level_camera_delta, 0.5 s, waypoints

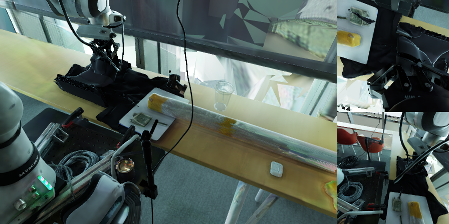R -270 544 937, -2 100 -3, -98 -1 20, 24. Camera 745, 0 67 74, 100 0 0

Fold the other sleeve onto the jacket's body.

R498501500500500500476
